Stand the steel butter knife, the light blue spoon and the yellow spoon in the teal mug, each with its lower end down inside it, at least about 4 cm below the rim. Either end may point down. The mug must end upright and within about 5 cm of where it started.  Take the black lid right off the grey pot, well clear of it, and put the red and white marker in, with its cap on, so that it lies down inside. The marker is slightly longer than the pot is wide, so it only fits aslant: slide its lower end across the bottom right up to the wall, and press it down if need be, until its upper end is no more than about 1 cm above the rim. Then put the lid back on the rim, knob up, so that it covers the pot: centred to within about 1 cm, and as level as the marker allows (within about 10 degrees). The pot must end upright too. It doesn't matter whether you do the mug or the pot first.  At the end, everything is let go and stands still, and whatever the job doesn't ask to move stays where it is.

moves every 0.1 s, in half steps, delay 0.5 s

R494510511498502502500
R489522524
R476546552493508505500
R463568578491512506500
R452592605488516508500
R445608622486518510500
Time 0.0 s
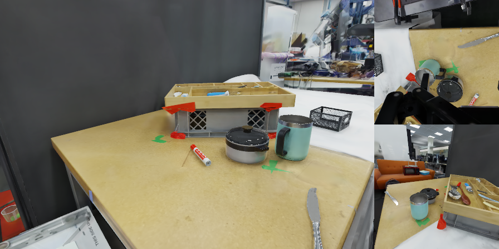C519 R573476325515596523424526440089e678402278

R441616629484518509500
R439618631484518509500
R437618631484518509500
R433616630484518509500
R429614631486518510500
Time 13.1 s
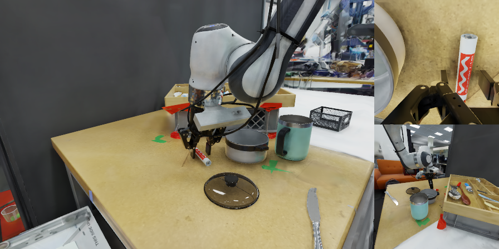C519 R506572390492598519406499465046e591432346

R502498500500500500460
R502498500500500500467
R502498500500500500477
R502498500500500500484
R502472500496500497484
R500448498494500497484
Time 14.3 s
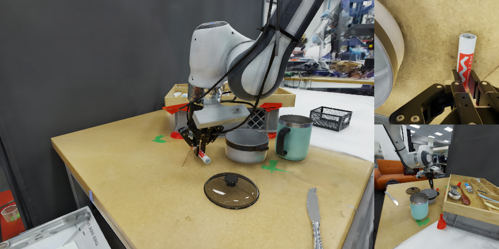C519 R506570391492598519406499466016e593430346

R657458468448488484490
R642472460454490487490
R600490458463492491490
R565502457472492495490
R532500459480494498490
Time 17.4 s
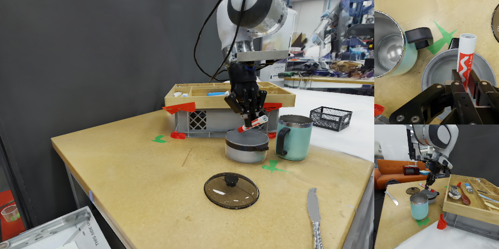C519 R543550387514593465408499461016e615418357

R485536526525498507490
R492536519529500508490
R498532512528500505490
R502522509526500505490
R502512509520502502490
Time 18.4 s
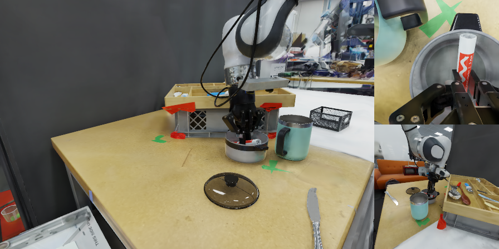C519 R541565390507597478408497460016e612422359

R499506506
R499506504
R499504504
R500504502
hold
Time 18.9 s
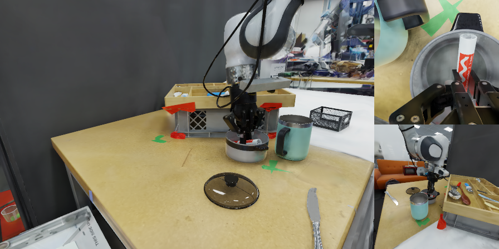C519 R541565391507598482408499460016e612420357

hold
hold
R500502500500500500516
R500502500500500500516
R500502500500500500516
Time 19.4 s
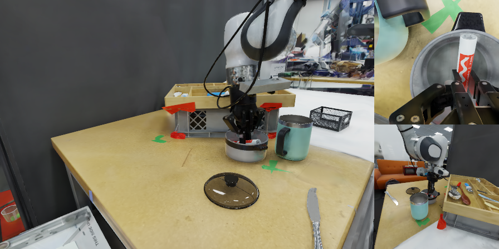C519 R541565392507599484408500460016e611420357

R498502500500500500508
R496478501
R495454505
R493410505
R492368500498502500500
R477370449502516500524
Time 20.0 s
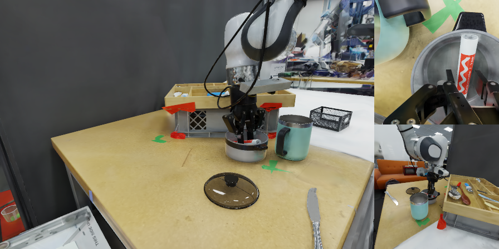C519 R541565392507599484408500460032e612420356

R460388397504530503524
R451430348508542501520
R448466319510546502511
R448488319512548502500
R451496330514548503500
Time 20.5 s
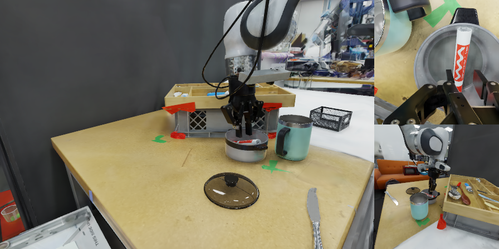C519 R539556394505599487408500461034e613416353

R461502362514544503500
R467506392514538501500
R482516435510528500500
R492526468506518499500
R499522494504512501500
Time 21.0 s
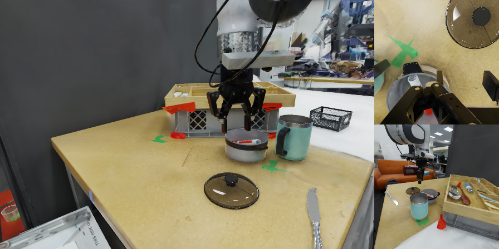C519 R527547367501600493401500485056e613408339

R501516506502506500500
R500510508
R499504506
hold
hold
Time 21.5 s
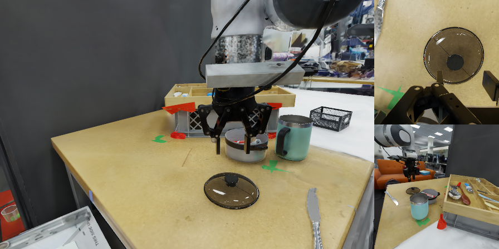C519 R521549348500600500400500505056e608407331

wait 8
R498522500
R498546498
R498568498
R498582498
R498572500
R496556501
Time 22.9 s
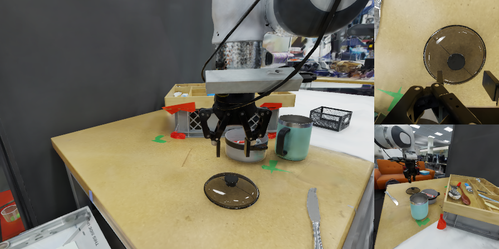C519 R521551349500600500400500506056e607409331

R494538501
R493526503
R494514501
R496506501
hold
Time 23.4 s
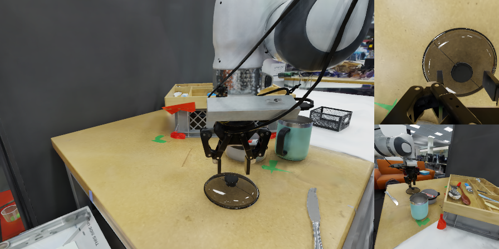C519 R522563349500600500400500506056e602414334

hold
hold
R500498500500500500460
R502498500500500500460
R502500500500500500460
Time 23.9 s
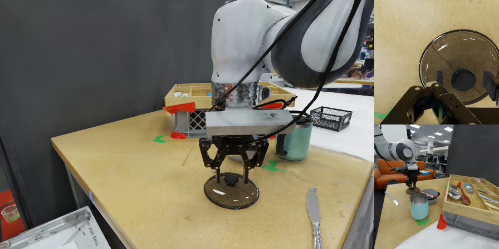C519 R522568349500600500400500506056e598417335

R502500500500500500460
R502500500500500500467
R502500500500500500470
R502476500500500500470
R502452500500500500470
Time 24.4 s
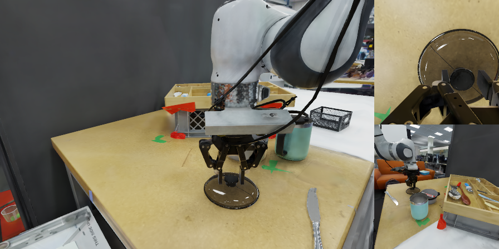C519 R521567349500600500400500506038e598417335

R504404501
R508364501
R533352533
R557358566495500495490
R584402605495498495490
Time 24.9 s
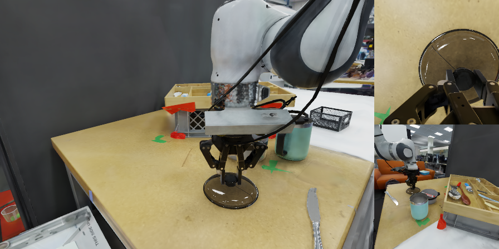C519 R521567349500600501400500506031e599416334

R598446630493496495490
R601478635493496497490
R595494634493496497490
R581498613493496497490
R565496596492494499490
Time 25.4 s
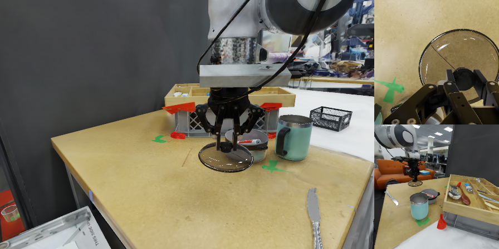C519 R520547357498600503400498508031e608408332

R543504561492494499490
R525514539492494499490
R510514514492496499490
R498512500492496500490
R495506495494496501490
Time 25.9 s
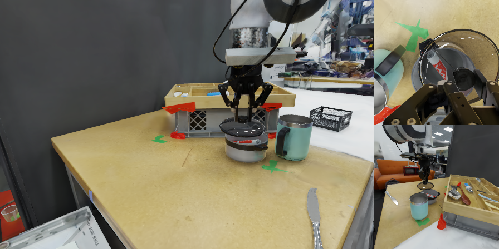C519 R537543386499600503400499509031e617405337

R495502495494496501490
R495498495494496501490
R495498495494496501490
R495500495494496501490
R499500496
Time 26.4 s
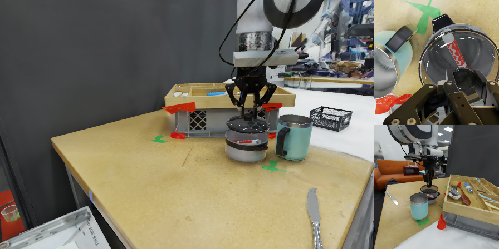C519 R542545393500600503400500509031e618406340

R501500496
R503500496
hold
hold
hold
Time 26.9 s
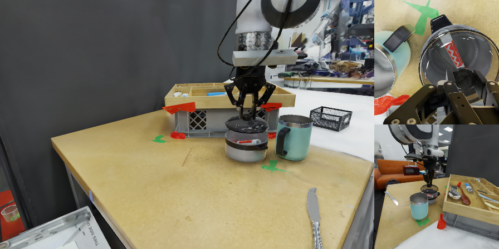C519 R541545393499600501400499507031e618406341

hold
hold
R500512500
R502524500
R500532500
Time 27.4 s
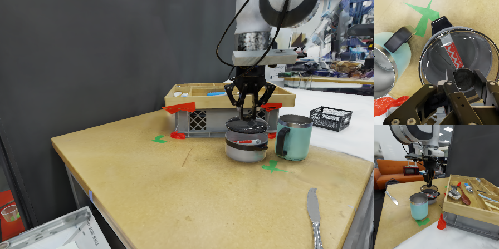C519 R541545392500600500400500507031e618406341

R500536502
R497534506
R494530509
R492522511506500503490
R493514513506500503490
R493508513507500503490
R496508511507500503490
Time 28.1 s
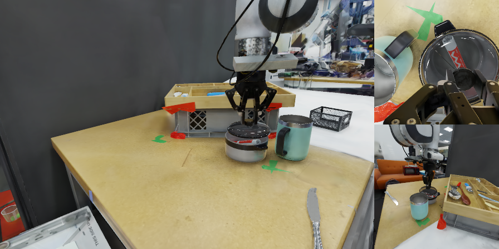C519 R542549391501600498400502507031e617407343

R496508511507500503490
R496508511507500503490
R498508510506500503490
R501506506
R504504501
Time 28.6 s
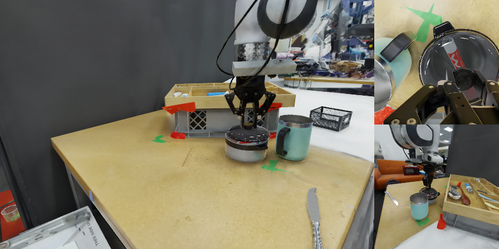C519 R542551391501600497400502507031e615409344

R504504499
R505502497
R503500496
R503500496
R503500496
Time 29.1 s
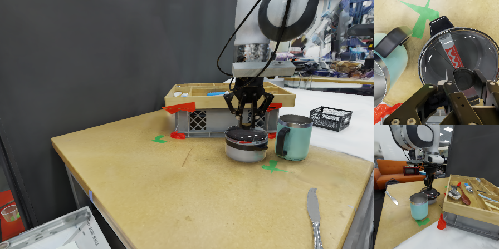C519 R541551393499600499400499506031e615409344

R503500496500500498519
R503500496500500498519
R503500496500500498519
R502498498500500500512
R498494502
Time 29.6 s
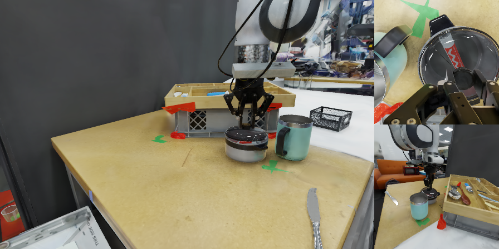C519 R541552393499600500400499506031e615409344

R497494504
R497470504
R497448504
R499402504504500501500
R502366500507500497500
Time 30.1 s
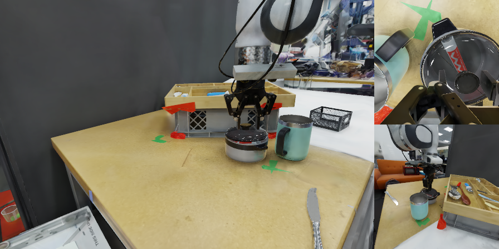C519 R542553392500600500400500507050e615409344

R523344519511500496500
R540338538515500495500
R567374576517500495472
R592414607518500493472
R606456630516500493476
R610480639514496492485
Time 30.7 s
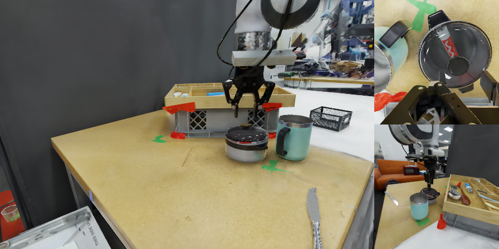C519 R540542395498600504400498507050e619405340

R604490642513494494495
R591488645515494497500
R582488650516494499500
R577490653516492499500
R573498654515492497500
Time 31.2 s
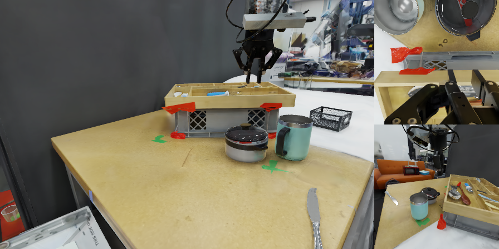C519 R551521413500599517400498509025e628399333

R571504652513492496500
R560518637511492496500
R550530623509492498500
R535538594505492497500
R523540573502494498500
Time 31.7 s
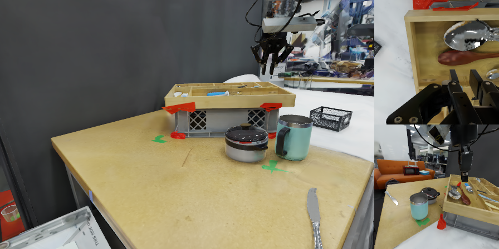C519 R571518440501596528400499509023e632400339

R507528548500494498500
R498516530500494498500
R494506519500492498500
R495502515500492498500
R497500514498494498500
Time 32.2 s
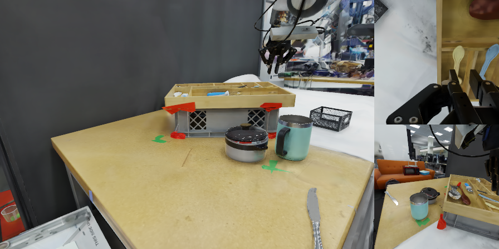C519 R583521461502594534400499509023e631404348

R498502512498494498500
R498502510
R501504506
R502504502
hold
